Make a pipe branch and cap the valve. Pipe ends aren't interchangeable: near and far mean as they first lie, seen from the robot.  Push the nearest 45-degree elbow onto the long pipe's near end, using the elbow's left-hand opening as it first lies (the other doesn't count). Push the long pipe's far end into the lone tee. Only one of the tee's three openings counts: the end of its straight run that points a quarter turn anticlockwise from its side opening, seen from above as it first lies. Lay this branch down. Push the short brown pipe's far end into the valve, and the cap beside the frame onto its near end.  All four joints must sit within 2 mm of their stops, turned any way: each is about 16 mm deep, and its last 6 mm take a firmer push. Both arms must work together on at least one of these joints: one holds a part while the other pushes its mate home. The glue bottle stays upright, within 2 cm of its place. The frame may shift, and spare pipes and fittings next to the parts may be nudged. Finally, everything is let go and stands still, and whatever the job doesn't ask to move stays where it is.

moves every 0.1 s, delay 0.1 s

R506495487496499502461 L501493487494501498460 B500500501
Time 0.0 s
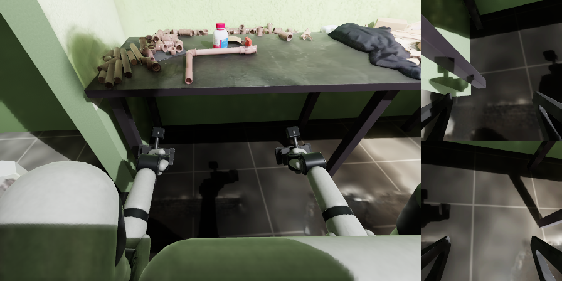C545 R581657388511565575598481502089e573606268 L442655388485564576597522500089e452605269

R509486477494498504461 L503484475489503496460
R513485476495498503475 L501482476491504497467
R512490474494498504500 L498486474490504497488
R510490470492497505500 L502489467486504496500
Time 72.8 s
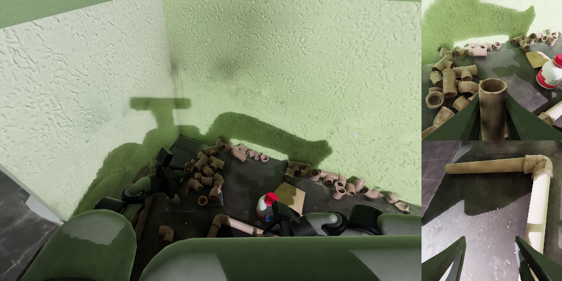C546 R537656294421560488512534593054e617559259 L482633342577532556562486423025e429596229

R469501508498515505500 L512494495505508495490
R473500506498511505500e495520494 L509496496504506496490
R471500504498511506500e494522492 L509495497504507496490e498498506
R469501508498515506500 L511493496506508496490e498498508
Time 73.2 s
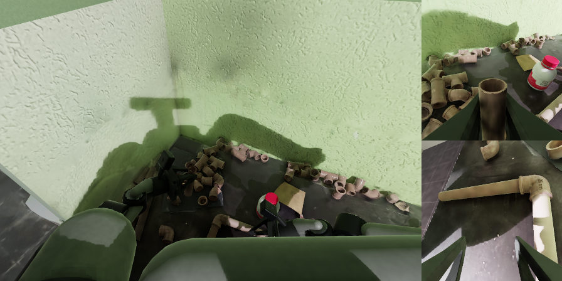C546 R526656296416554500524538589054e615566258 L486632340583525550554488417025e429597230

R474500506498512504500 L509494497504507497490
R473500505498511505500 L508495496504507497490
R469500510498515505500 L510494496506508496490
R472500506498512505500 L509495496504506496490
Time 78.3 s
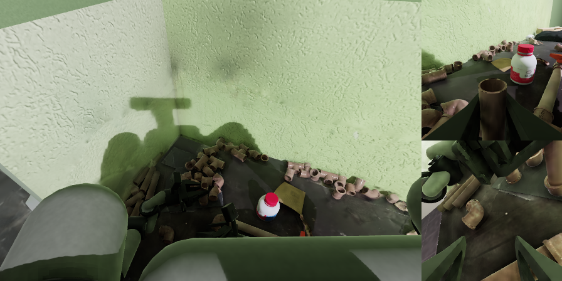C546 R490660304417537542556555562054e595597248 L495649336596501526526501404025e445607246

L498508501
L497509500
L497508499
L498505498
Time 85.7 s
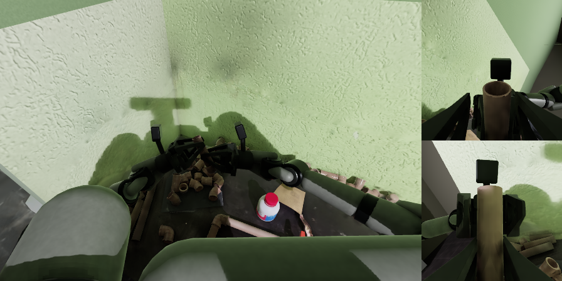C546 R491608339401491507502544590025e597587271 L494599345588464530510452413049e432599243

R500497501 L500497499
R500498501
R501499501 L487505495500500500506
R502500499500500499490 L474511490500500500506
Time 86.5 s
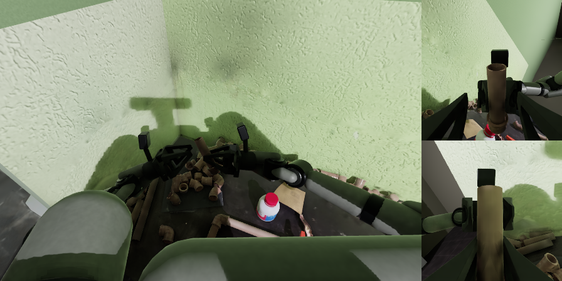C546 R496609336400496507505544590025e601583269 L485606340592469525510456411055e429597241

R523514488498503493490 L509512492503505508500
R525513484499503492490 L512514491504506511500
R528514483499503491490 L513513491504507511500
R530517484498503490490 L513513491504507510500
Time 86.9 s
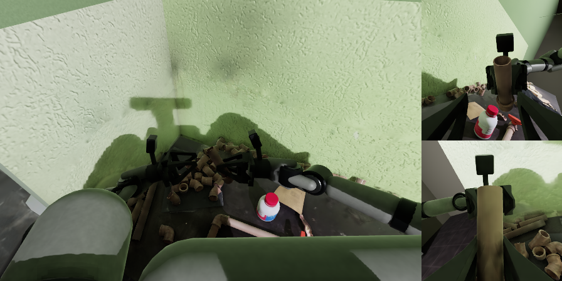C546 R504613332401505509511544589025e608577265 L489611337596478518509461408055e428596242

R529515482499503491490 L514514491504507511500
R528514484499503491490 L513513491504506511500
R528516483498502491490 L512513491504506511500
R529515482499502490490 L513513491505506511500
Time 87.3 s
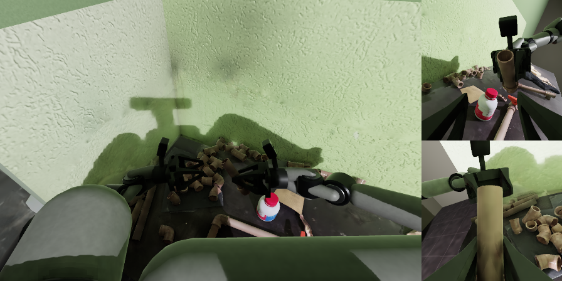C546 R515619325402517512518543588025e615567261 L494617334599493509506467406055e427594244

R528514483499503491490 L513512492504506510500
R529514483499503491490 L513512492504506510500
R530515482499502490490 L513513492505506512500
R529514483499502490490 L513512493505505511500
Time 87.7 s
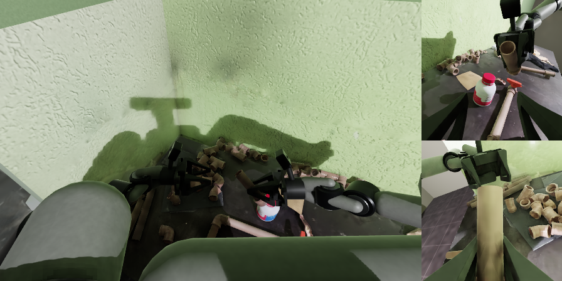C546 R526624319405528514526542587025e619558258 L499623330600507499501474404055e426593246

R528513483499503491490 L512512493504505510500
R529513481499503491490 L513513491504506511500
R529514481499502491490 L512512492504506511500
R529513482499502490490 L512511493504505511500
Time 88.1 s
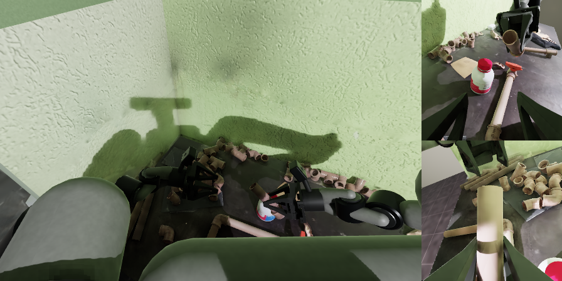C546 R539630311410541516534539586025e621547255 L505629326597524491496481402055e425592249

R530513482499503490490 L512512493505505511500
R529512483499502491490 L513511492504506510500
R529513482499502491490 L512512493504506511500
R531512482499503490490 L513511493505505511500
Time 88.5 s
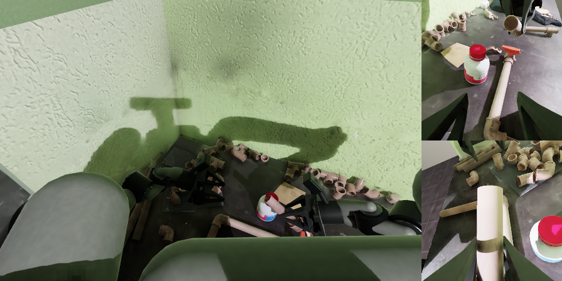C546 R548634306416550518539536585025e621540254 L509634323591538485491484402055e425591251

R530513481499503490490 L514508494505505509500
R531512483499502490490 L513509494505505510500
R532513482499502490490 L513509494505506511500
R531512482499502490490 L514507494505505509500
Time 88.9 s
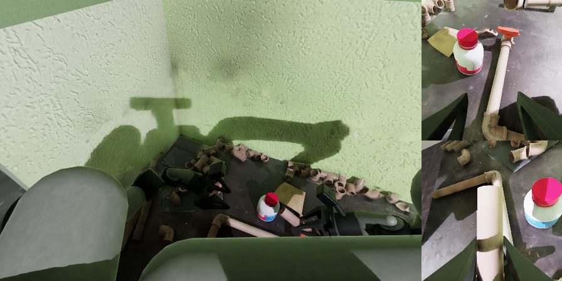C546 R560639298424562519546530583025e621533253 L514641319581555480484489402055e426591255

R531512481499503490490 L514508495505505509500
R531512481499503491490 L514509494505505510500
R531512482499502491490 L515507495505505510500
R531512482499502490490 L514506495505506510500
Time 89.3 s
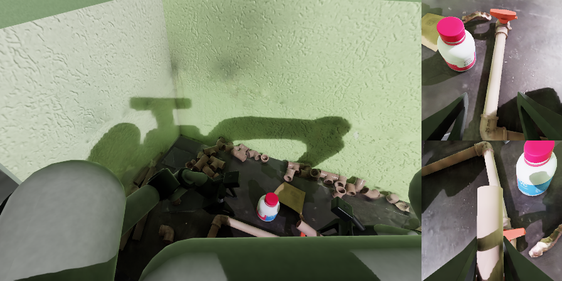C546 R572645291433571520552526581025e620529253 L519646316571567478477492403055e428591258

R531511481499502490490 L515507495505506510500
R531511481499502490490 L514507495505506509500
R531511481499502490490 L514508494505506509500
R531511481499502490490 L513510493505506511500
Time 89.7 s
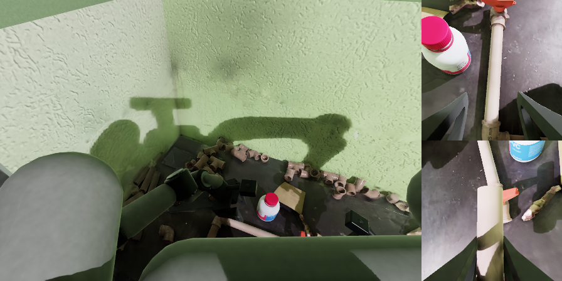C546 R582649285442579521556520580025e620528253 L524649314560577477471495405055e431591262

R530511481499502491490 L513509493504505510500
R524516485499502493490 L512508496504504508500
R517519489500502494490 L508510498503503507500
R511518492500501496490 L507509497502503505500
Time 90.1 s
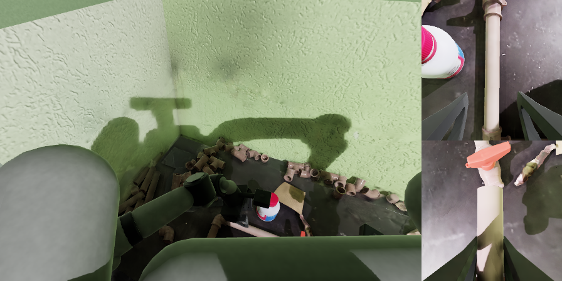C546 R593655279452585521560515578025e620529253 L528653311548585478465496406055e436592266

R503516497 L504506499
R501515501 L501504500
R499513502 L500504501
R499510500 L501503500
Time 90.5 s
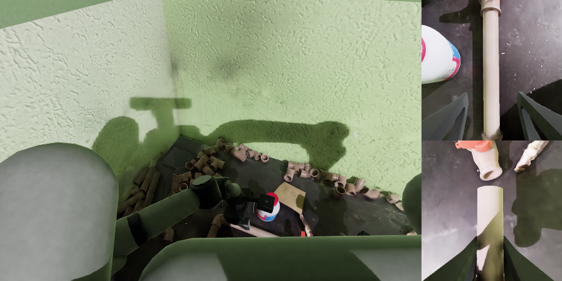C546 R594661278453586521561514578025e621535252 L529657310544587478463495407055e438593268

R500508501 L502502500
R500508501 L502502500
R500508501 L502503500
R500508500 L502503500
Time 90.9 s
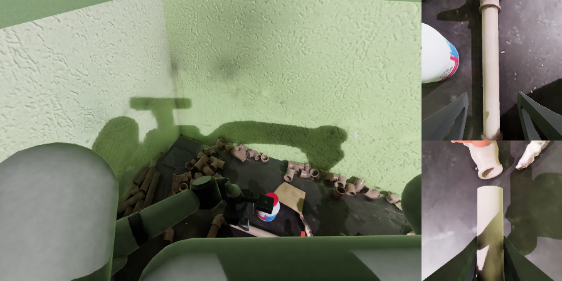C546 R594665278453586521561514578025e621538252 L529658310544587478463495407055e438593268

R500506501 L503502499
R501503500 L503501499
R502501500 L502500499
R502500500
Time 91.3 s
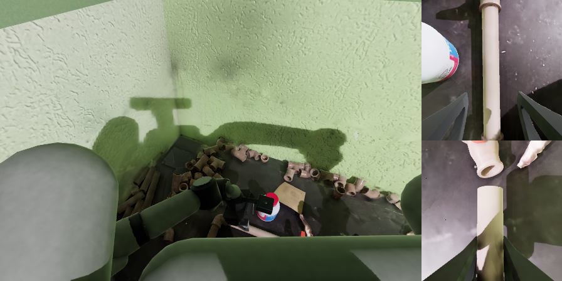C546 R594666278453586521561514578025e622540252 L529658310544587478463495407055e438593268

hold
hold
hold
hold
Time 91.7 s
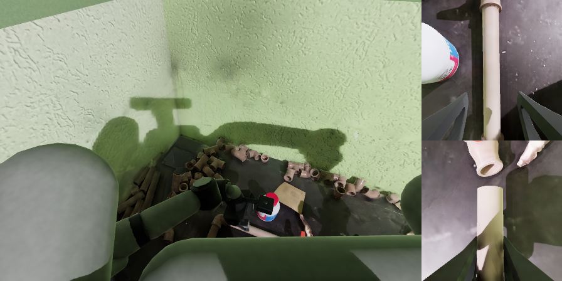C546 R594666278454586521561514578025e622541252 L529659310544587478463495407055e438593267

R497505504 L499511500
R494510507500501499490 L498519499
R491510507 L497521498
R493506503 L499515500
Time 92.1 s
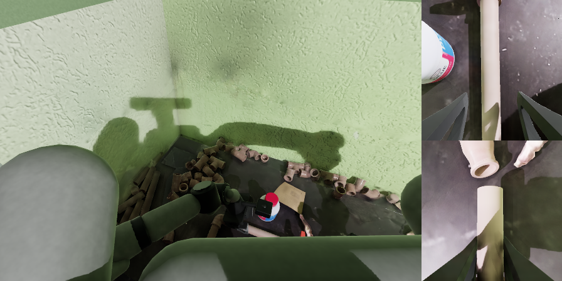C546 R593669280455586522562513578025e622543252 L529664309544587478463495407055e439594267

R497503501 L501511502
R499501501 L501509502
L500505501
R499500501 L500503502
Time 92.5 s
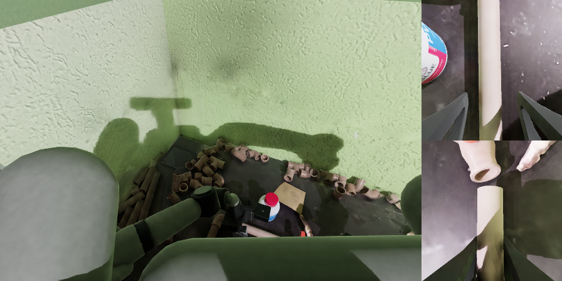C546 R591671280454586522562513578025e622545251 L529669309544587478463495407055e441596266

L500504502
R499500501 L499506501
R499501501 L499506501
L500506502
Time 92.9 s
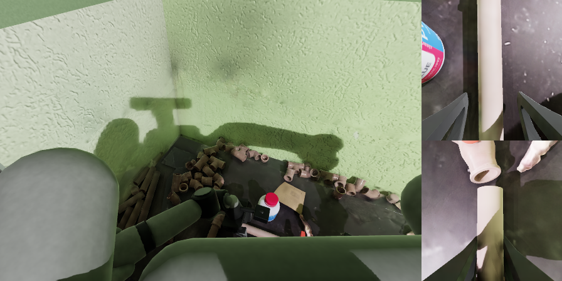C546 R591671281455586522562513578025e622545251 L529672309544587478463495407055e442597266

L500503502
L500500501500500500460
L500498501500500500460
L500498501500500500460
